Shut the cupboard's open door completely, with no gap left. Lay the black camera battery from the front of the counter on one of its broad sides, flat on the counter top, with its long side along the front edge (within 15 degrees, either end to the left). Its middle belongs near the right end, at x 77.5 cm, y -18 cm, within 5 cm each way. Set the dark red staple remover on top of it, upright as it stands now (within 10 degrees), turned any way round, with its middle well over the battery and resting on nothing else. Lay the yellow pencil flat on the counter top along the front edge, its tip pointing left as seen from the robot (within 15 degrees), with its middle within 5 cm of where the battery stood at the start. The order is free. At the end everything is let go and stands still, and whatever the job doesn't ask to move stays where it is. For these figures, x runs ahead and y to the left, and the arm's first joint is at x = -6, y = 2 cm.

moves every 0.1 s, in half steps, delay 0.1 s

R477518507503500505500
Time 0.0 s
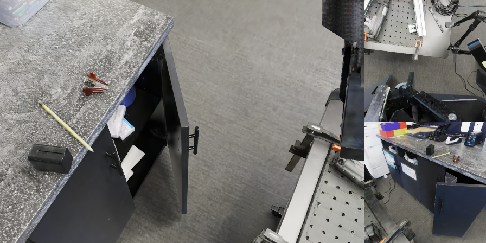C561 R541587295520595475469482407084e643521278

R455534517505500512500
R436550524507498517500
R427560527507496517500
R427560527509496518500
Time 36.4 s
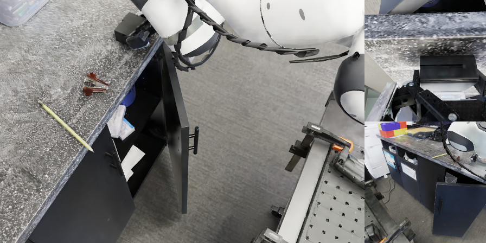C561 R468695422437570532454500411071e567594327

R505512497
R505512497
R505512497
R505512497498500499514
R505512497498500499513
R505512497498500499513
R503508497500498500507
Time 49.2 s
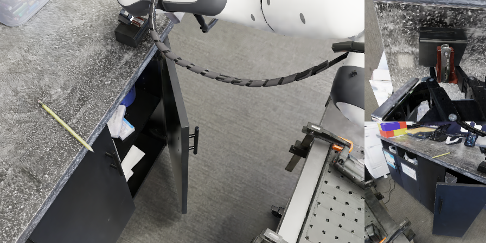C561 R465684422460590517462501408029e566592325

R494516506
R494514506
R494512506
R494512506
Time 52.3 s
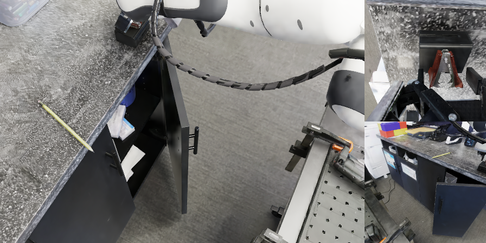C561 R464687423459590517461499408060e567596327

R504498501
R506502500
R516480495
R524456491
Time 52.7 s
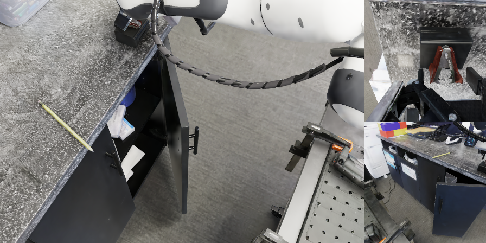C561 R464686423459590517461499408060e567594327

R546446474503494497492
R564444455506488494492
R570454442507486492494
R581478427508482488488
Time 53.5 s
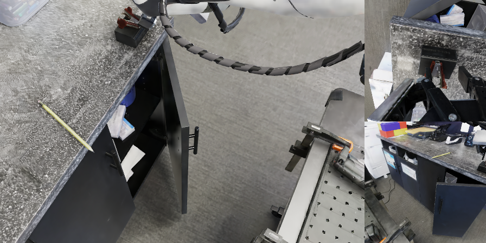C561 R480680413465592519472510404040e568571318

R578508430512476489487
R585510430512474487490
R571506440512478489500
R568514442512478489489
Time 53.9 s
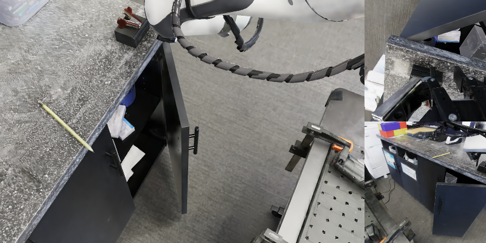C561 R491683405469593521483516403027e570564314

R568522444512476489489
R574532444512474487491
R560526454512478489500
R556536463512480489492
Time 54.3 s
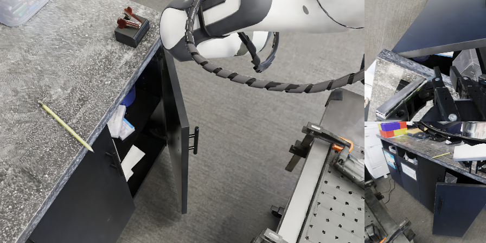C561 R500689398473594522495522403016e572560312

R550546467512478489492
R551558470512476489494
R542548480509482490500
R537558489509482490495
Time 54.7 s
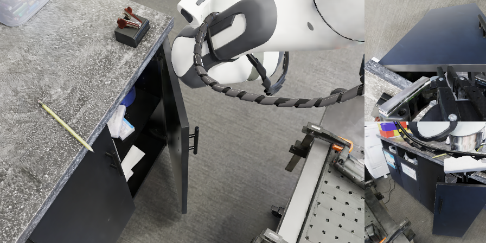C561 R507696391476594524506526404008e572560312

R533568496511482491495
R531584495512480489494
R525576500511484491500
R508580500511488493500
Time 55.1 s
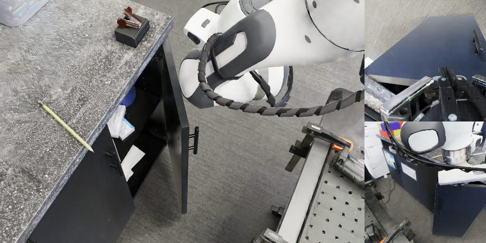C561 R512706388479595525516528405003e571563314

R491584501510490495500
R478584504508490496490
R460582506507492498498
R448580511506496500498
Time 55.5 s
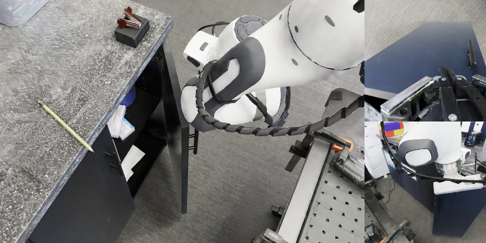C561 R511717384482595525522529407000e568570315

R433558513510508509500
R422538509511518518500
R416522507511526524500
R414516507512530529500
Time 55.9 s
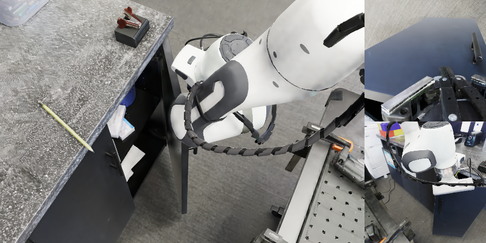C561 R502722383478593529517532407000e564578315

R414512509511534531500
R407512511510536535500
R405512516510538537500
R406512521509538538500
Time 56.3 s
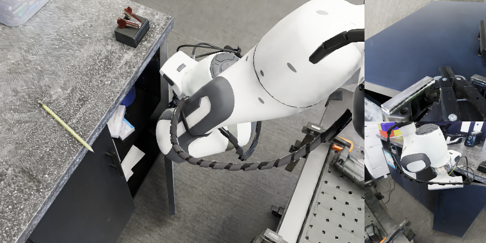C561 R491722382470588536498537407000e562585314

R408512526508538540500
R413514531506538540500
R432512531505530531500
R435512532503526530500
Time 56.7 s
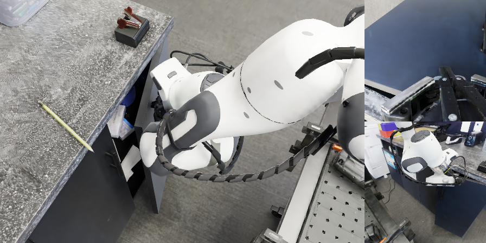C561 R480722382462582543478537410000e560593314

R441510534504524528500
R448510534504524528500
R463510530504520520500
R472512529503518518500e497558495
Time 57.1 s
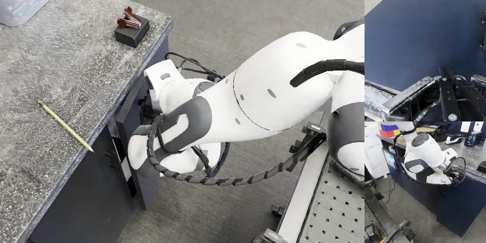C561 R472721384457577546467534412000e560599314

R479514527503518516500
R482512524504516514500
R489512522505512510500
R492514520506510508500
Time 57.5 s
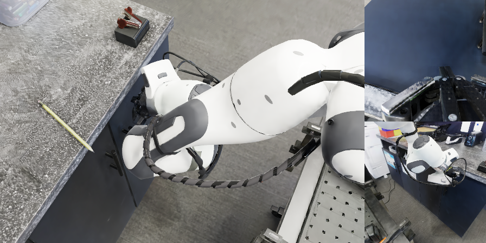C561 R469721386455575548460531414000e560603314

R493514521505508504500
R491512522505506504500
R488512519504506501500
R490516513e491536474
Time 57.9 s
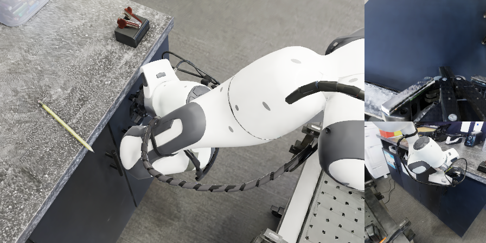C561 R467721387454574549458531415000e559605312

R492514512
R491512510
R491512510
R491512510
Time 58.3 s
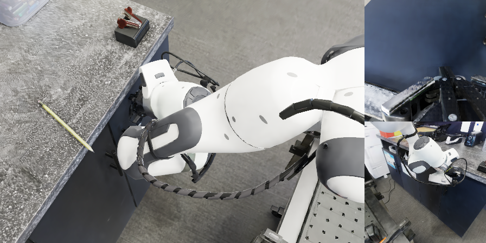C561 R468721388455574550457532415000e558607310

R491512510
R491508510
R491502510
R489498507
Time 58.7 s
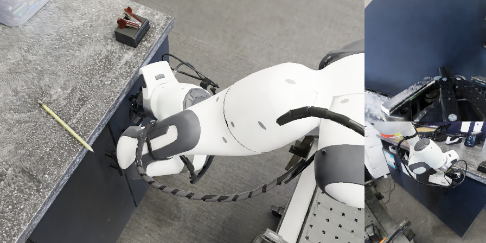C561 R468724388456574550456531416000e558609310

R489492507
R489490507
R489490507
R489490507
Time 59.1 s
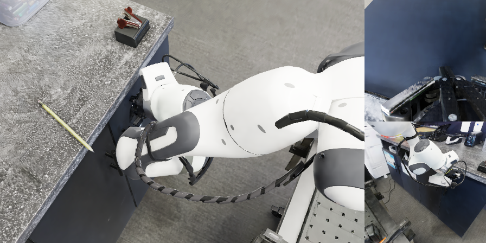C561 R468724388456574551456532416000e558610310

R489490507
R489490507
R489490507
R509480497497500503500
R529470486495500503500
R552446468485502500500
R573424447478504495500e529338549
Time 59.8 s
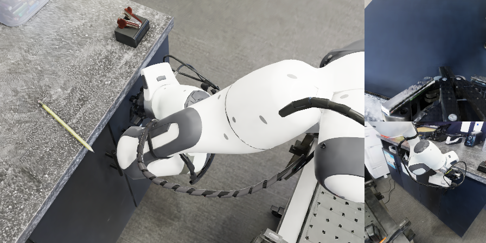C561 R469724389455574550454529416000e559606312

R559390418468506490514e512300481
R541374395460508487500
R536426423478502491500
R539432428480506490492
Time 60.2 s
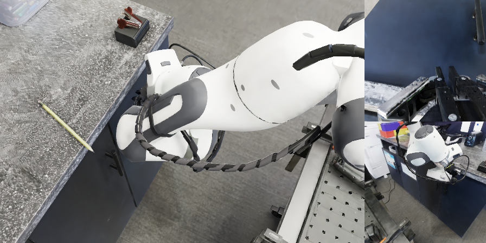C561 R469710382457580541453519414014e559592311

R551460445482508490489
R546450445475510486494
R535440448478510489500
R527412433470516489500
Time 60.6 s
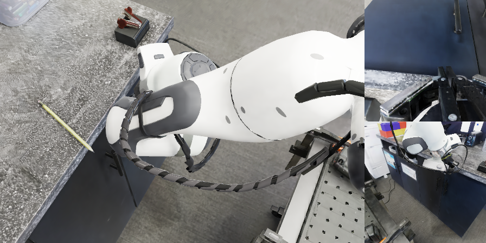C561 R468704376459585534454513412006e558582298

R518406422461522486500
R510400419453524481500
R505416430457526478510
R501438444458526479510
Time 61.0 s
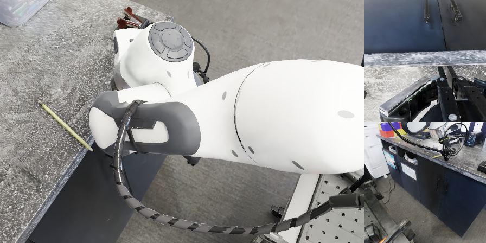C561 R460689364465591520449499414008e558575286

R494460460465524479508
R479478473469524480507
R467488484471522480507
R466500496476520482505
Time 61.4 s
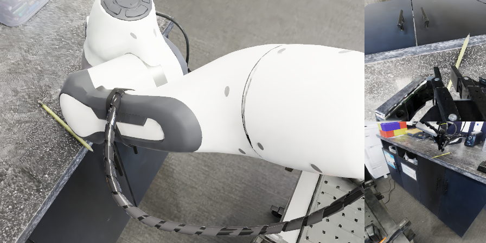C561 R452681354472596505443488418023e559574285

R466514508480520483504
R472522516484520484500
R477526520488518486500
R483524522490516486500
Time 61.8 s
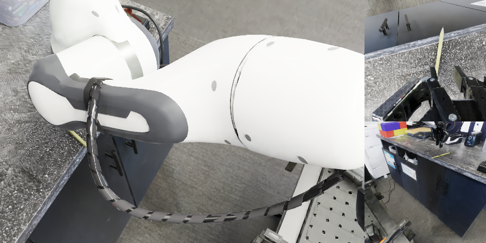C561 R444680350477597496440483422027e557581290

R494522525493514489500
R502524528495514490500
R509526530495514490500
R512528529494514492500
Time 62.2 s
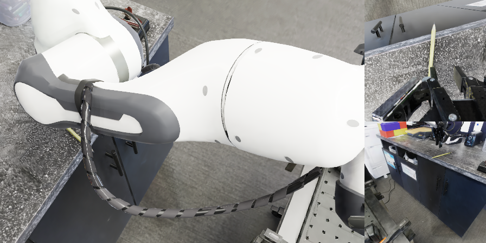C561 R440682349480598494438482423027e556588294

R511528531494514492500
R513526531496516492500
R513526531496516492500
R516520530496514492500
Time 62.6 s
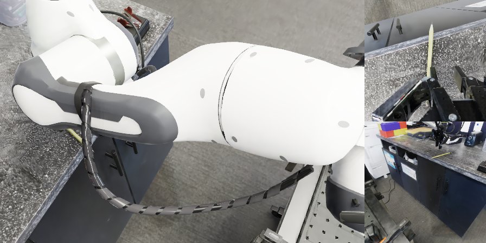C561 R439685349481598492437481424027e555592297

R520516531498514493500
R521510534498514493500
R523506534498514493500
R525506535498512493500
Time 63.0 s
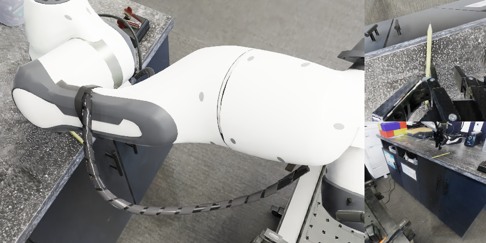C561 R438686348481598491437481425027e555594298

R525506535498512493500
R522506530499510496500
R515502519499508497500
R507500504
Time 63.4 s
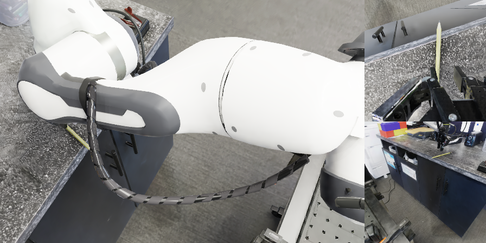C561 R441687353483598492433482428027e556595300

R502496494
R500494492
R500494494
R501494496
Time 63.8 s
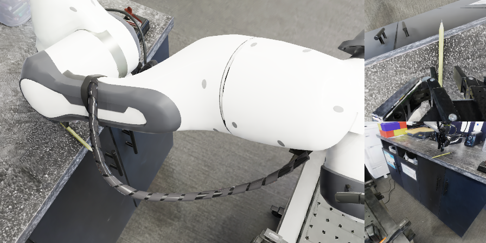C561 R441687353483598492432482429027e556595301

R503496499
R504498499
R506500500
R506502500
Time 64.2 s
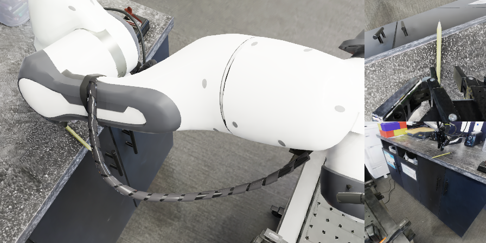C561 R440687353483598492432482429027e556594301

R506502502
R504502501
hold
hold
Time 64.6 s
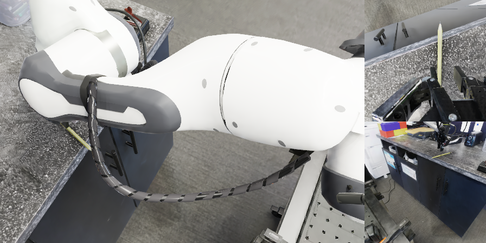C561 R441687352483598491432482429027e556594300

hold
hold
R497500503
hold
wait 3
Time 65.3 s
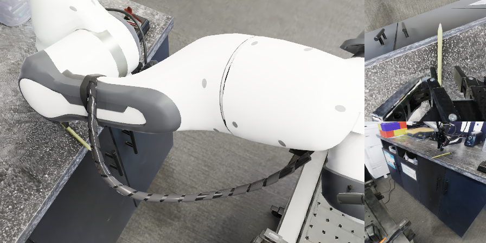C561 R441687353483598492432482429027e556594300

R496518499503498499500
R492536498
R489550495
R485560495503498499500
R480558496
R478552497
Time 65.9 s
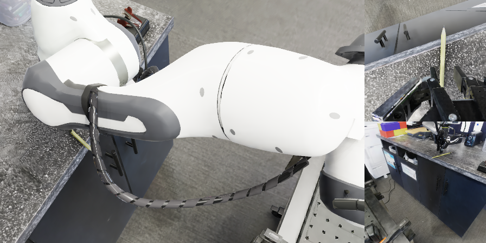C561 R442693351485599492433484427027e555597300

R479540502
R482530505
R484524505
R484520505
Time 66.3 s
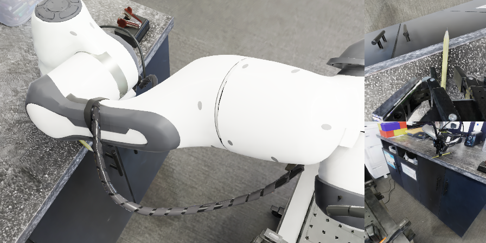C561 R441697351486599493434485426027e555601301

R484520503
R485520502
R485520502
R485518500
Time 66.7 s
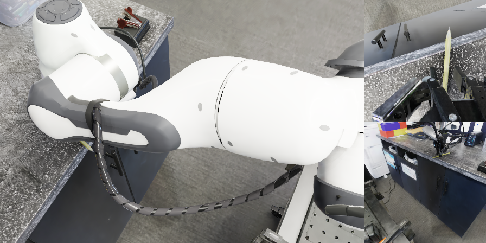C561 R441698351486599494434485426027e556603302

R485516502499504504493
R485516502499504504493
R485514500497504501489
R487514500497504501494
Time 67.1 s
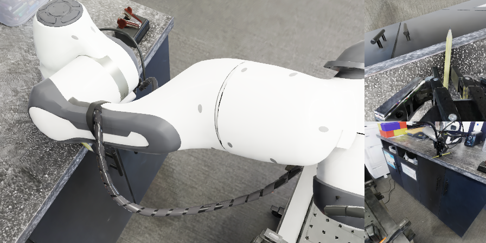C561 R441699351485599494434486426019e556604302

R487512500497504501481e507530523
R490512499497504501486
R489508496497502503488
R487508494497500503494
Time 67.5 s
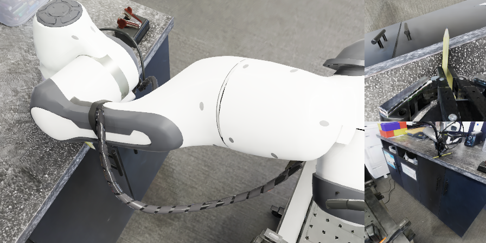C561 R440699353485599493432485428006e556605304

R490508491499498502494
R490508491502498501494
R493508489
R493508489
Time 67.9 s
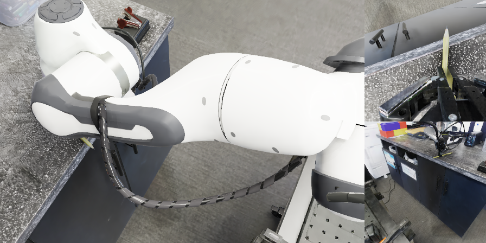C561 R440699353485599493432484429006e557606305

R495508490
R495508490
R495494490
R495482490
R494462486
R495442482
R494420473
R497400463
R500410466
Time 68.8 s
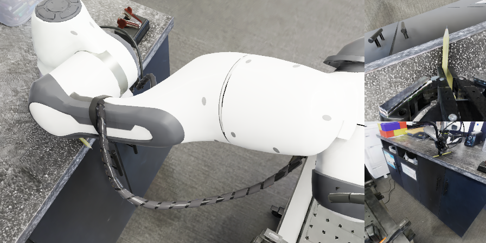C561 R438696352484598493432484428006e556604304

R506428473
R512450481
R516464488
R516468490
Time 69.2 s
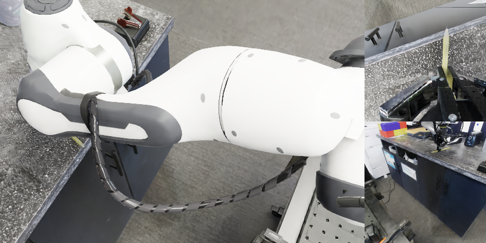C561 R437690349483598493432484428006e556599301

R513470492
R515480498
R519496506
R523512513
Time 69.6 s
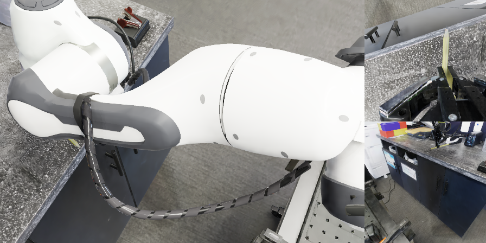C561 R437684346483598494433484427006e555595299

R519518512
R510516507
R499508502
R492500500
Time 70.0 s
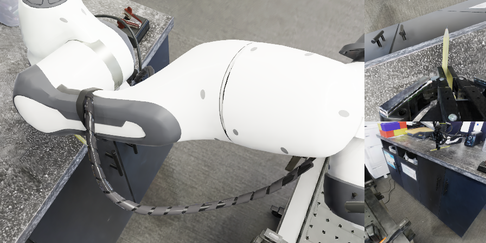C561 R440687348486599493432485428006e555593298

R490498499
R490498499
R490498499
R490498499
R490498499
R494500500
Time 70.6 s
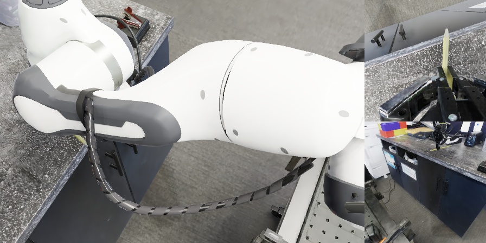C561 R440686348485599494433485427006e555593298

R496502501
R497506501
R497506501
R496506492499516502494
R495506484500532500494
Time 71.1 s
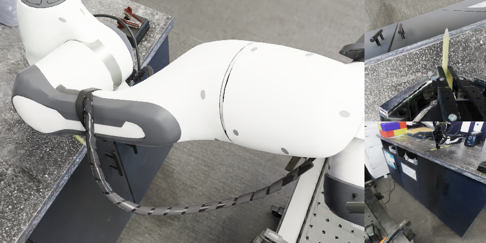C561 R439686348484599494432485428006e555593298

R495506475500544500494
R499508468500550500494
R503506471503554499494
R506504473503556499494
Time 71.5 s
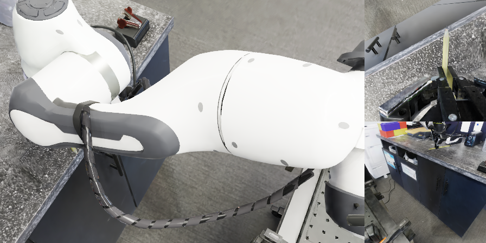C561 R437687344483598497418484445006e555593295

R506500475500558500494
R505498476500558500494
R504498480499558502494
R503498482501558503494
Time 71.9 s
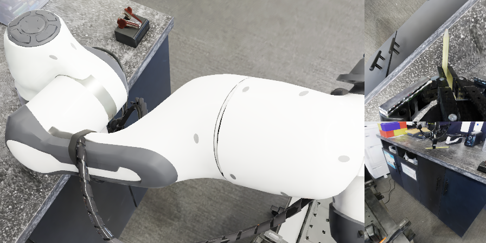C561 R436687340482598502406484470006e554592289

R501500484501556504494
R499502483501556504494
R497504482501556504494
R495504484501558504494
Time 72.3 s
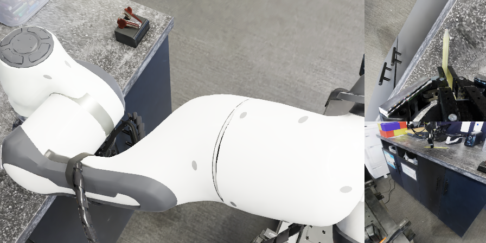C561 R435687337482598507402482496006e554593285

R490502484502558507494
R486502483502556507494
R481510481501556509494
R477520480501556509494
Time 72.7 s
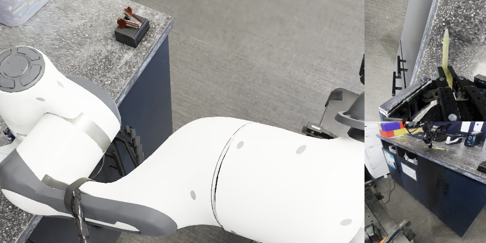C561 R434688334482598512405480524006e554595281

R476532484502544507494
R478538489502530507494
R481538494501520504494
R484530499501514504494
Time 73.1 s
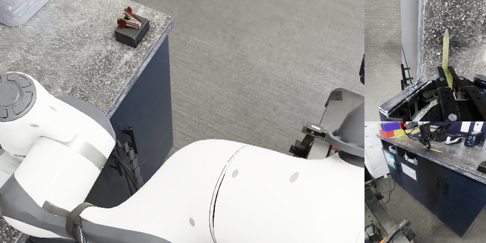C561 R432693331482597516411477540006e553600281

R485522502501510504494
R484516503499508502494
R484514503499506502494e502528528
R487514502e501526530
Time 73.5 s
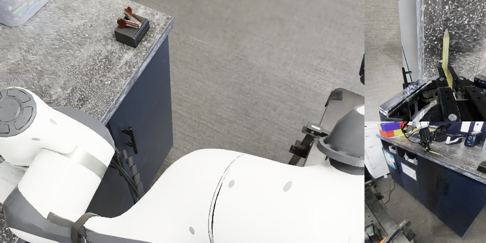C561 R430696330482597517413476544006e553605282

R492512504
R494508505
R497506503
R497504503
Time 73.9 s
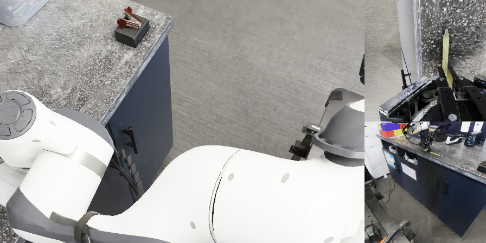C561 R429698330481597517414476544006e553607285

hold
hold
hold
hold
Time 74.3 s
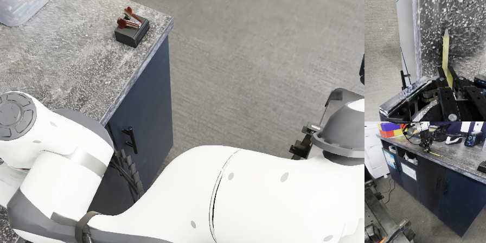C561 R429699330481597517414475544006e553608285

hold
R502500501500502500514
R504500499498500499509
R503500497498500499509
